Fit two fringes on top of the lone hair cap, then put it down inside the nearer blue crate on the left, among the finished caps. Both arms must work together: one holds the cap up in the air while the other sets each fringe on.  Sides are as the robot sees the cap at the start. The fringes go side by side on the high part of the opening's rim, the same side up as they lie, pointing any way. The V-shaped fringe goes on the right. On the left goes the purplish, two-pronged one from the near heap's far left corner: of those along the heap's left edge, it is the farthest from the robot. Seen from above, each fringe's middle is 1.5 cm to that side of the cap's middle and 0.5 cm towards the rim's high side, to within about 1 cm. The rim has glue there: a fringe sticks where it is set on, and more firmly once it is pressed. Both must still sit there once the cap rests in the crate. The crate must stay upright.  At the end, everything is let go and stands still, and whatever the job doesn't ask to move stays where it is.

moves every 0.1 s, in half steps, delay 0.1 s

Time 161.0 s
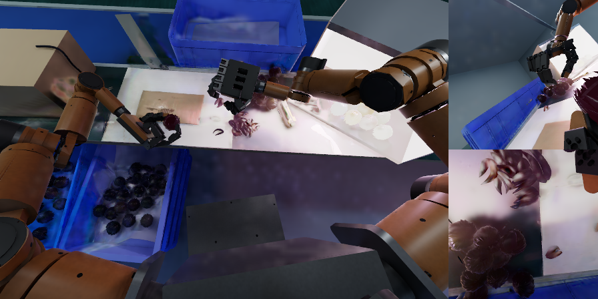C568 R499659371486597518561522424034e594580318 L449664346576503565565486425044e375628298 E520545

R492474489500496500500 L513502498
R493474492 L513502498
R493476492500498500500 L513500498
R492476489 L513500498
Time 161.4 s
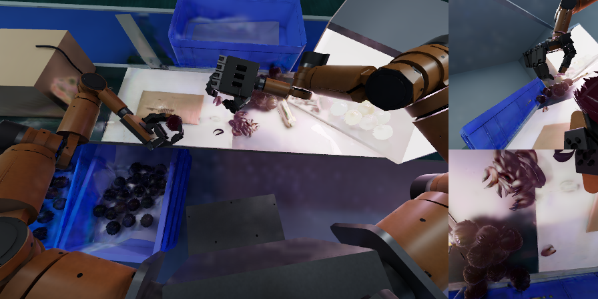C568 R498654369486598517563522425034e594576316 L451664345576504565565486425044e376629298 E520545

R493480492500498500500 L511500497
R490484488498496499500 L511500497e497492501
R489484483 L513502498e499490502
R487484482500498500500 L511502497
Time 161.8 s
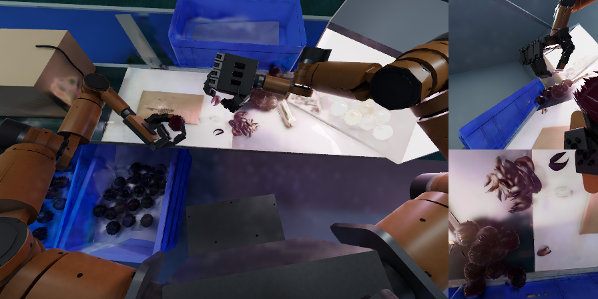C568 R496650366486598516564521426034e594573314 L454665345576503565565486425044e376629298 E520545

R485486481500496500500 L513500496
R485486481 L513500496
R485484481498496499500 L513500496
R492490489 L508500497
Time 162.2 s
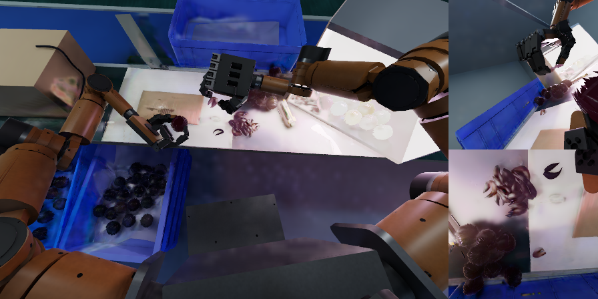C568 R493647362486598515566520428034e593570312 L457665344576503565565486425044e376629298 E520545

R492498489 L508502497
R486500479 L513502498502502501500
R482498477500496500500 L515500497
R482498477 L515500497
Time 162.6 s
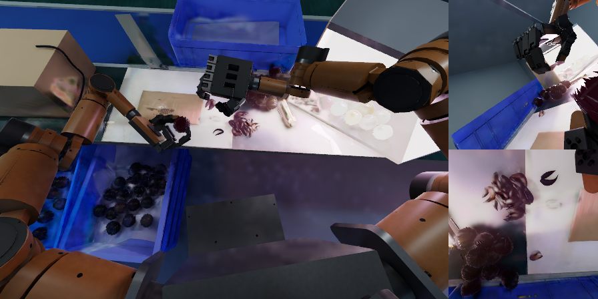C568 R490646358486598515567520429034e591570310 L459665344576503565564487425044e377630298 E520545

R484498478498498499500 L513500496
R484498478498496499500 L513500498
R484498478 L513502498
R484500478500498500500 L513502496
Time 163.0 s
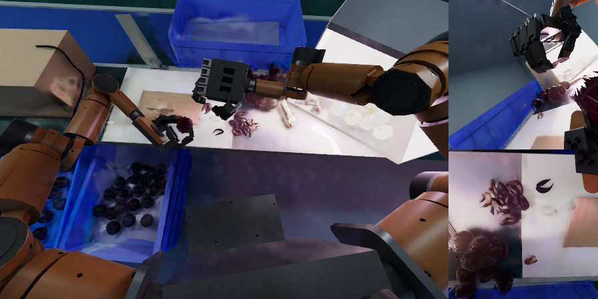C568 R487646354486598514569520430034e590569308 L462665343576503564564487425044e379630298 E520545

R484500478498496499500 L513500496
R484498478 L515500497
R484498478500498500500 L515500497
R484500478 L513500496
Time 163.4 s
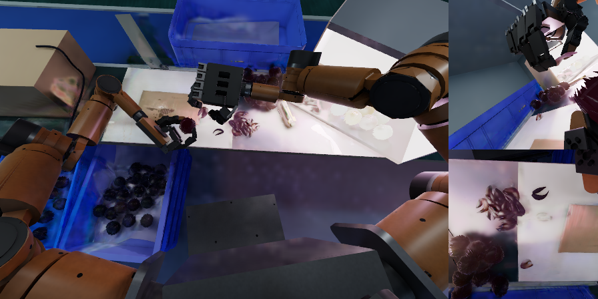C568 R483646349486598513571519432034e588569307 L465665342576503564564487425044e380631298 E520545

R484500478498496499500 L513502496
R482498477e503500504 L513502496499502502500
R484498478501496498500e502498505 L513500496
R484498478 L515500497
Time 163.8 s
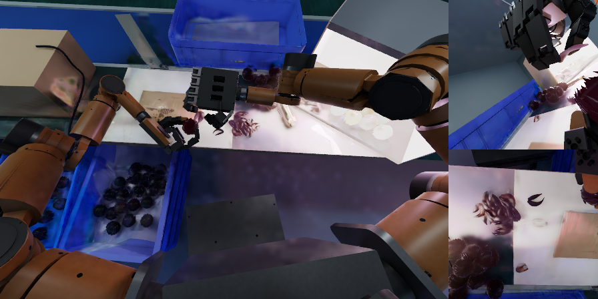C568 R479646343487598512573518434034e587569306 L469666342577504564564487424044e382631298 E520545

R485498481 L513502498
R487498482500498500500 L511500497
R489500486498496499500 L508500497
R494504490 L511500497
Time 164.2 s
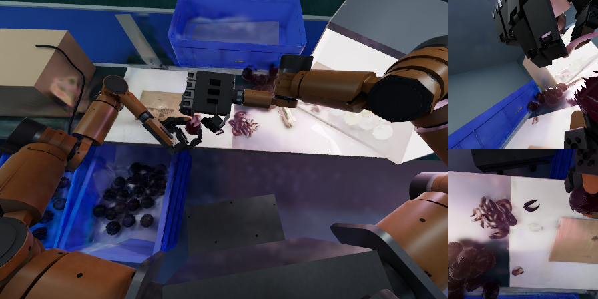C568 R477646340487599511574517435034e586569305 L471666341577504564564487424044e383632298 E520545

R495506493e505504512 L515502497
R495506493e506506514 L515502497
R496504495 L513500496
R496506495 L511500497
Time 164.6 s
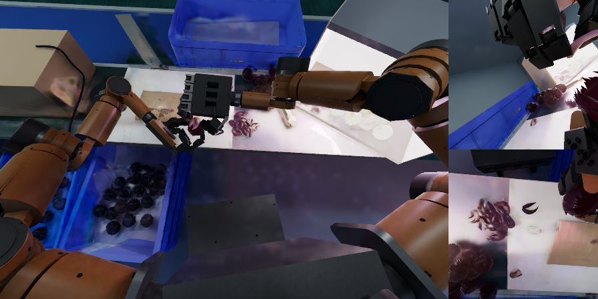C568 R476647339487599511574517435034e586570306 L474666341577504564564487424044e384632298 E520545

R497506494 L511500497
R497504496 L508500497
R498504499 L508500497
R500506500 L508502497
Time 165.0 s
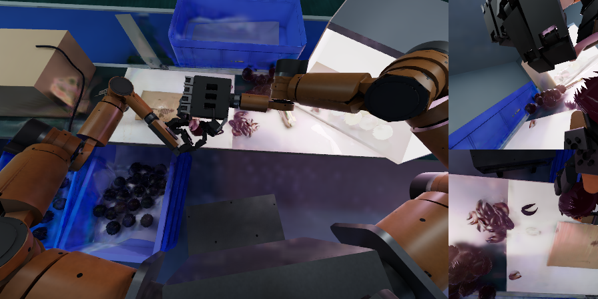C568 R475648338487599511574517435034e586571307 L476666340577504564564487424044e385633298 E520545

R500506500e508506515 L506502497
R500504500e510506516 L505500498
R500502500 L507500499
R500504500 L505500498
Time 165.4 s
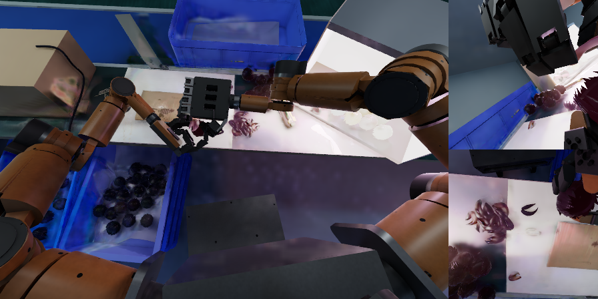C568 R475649338487599511574517435034e587572309 L477666340577504564564487424044e386633298 E520545

R500504500 L504500497
R500504500 L505500498500502500500
L505500498
R500502500 L505500498
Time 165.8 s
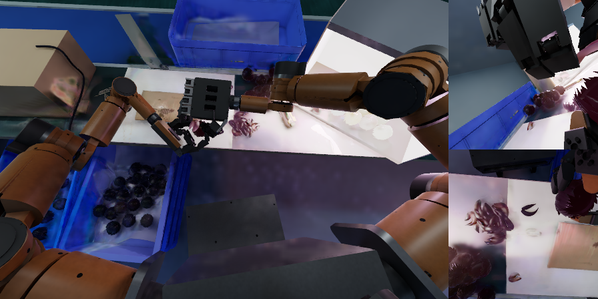C568 R475650338487599511574517435034e587572309 L478666339577504563563487424044e387632298 E520545

R500504500 L505502498
R500504500e507506513 L505502498
R500504500e509506514 L504500497
L503500499
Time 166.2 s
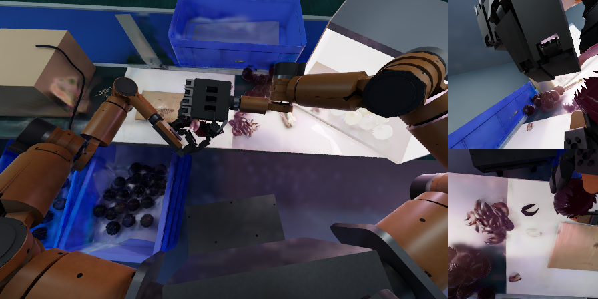C568 R475651338487599511574517435034e588573310 L479666339577504563563487424044e388633298 E520545

R500502500 L504500500
R500504500 L505500498
hold
hold
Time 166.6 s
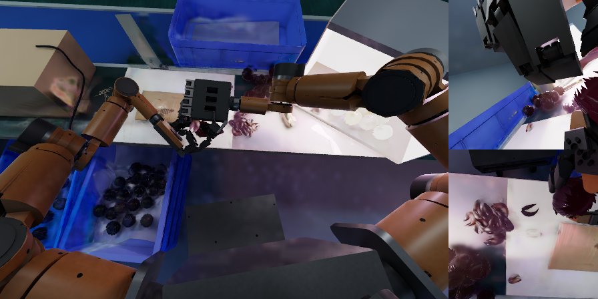C568 R475651338487599511574517435034e588574311 L480666339577504563563487424044e388633298 E520545

hold
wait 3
R500502500
R500504500
R500504500
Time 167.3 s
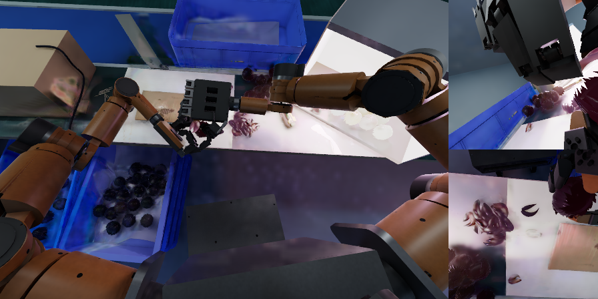C568 R475652338487599511574517435034e588574311 L480666339577504563563487424044e388633298 E520545

R503504499502498501500
R503504499
R500504500
R500504500
